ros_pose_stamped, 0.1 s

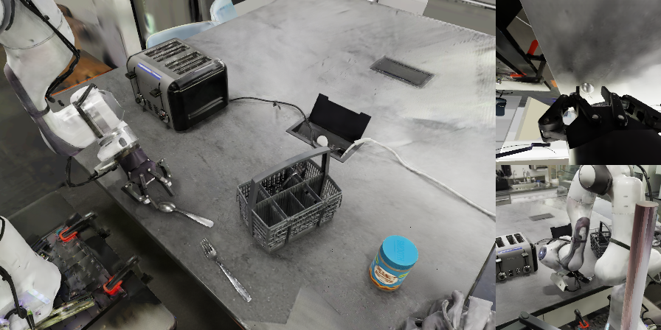R 361 -49 17, 3 -70 -72, 100 5 -1, 55. Camera 67 -619 765, 52 46 -72, 66 -75 0
pose: {position: {x: 0.3612, y: -0.0494, z: 0.0173}, orientation: {x: 0.637, y: 0.672, z: -0.263, w: 0.270}}
gripper: {position: 0.0554}

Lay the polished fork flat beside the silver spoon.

pose: {position: {x: 0.3604, y: -0.0507, z: 0.0195}, orientation: {x: 0.637, y: 0.672, z: -0.262, w: 0.271}}
gripper: {position: 0.0553}
